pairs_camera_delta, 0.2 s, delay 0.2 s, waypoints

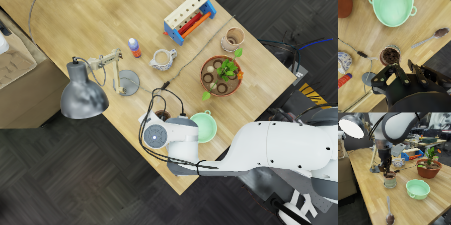R -40 82 902, 0 4 100, -16 99 -4, 35. Camera 1051, 0 -9 -100

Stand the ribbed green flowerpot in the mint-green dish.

position x=-1 y=-3 z=+0 rotation rx=+0.8 ry=+0.8 rz=+0.4 grip=-1
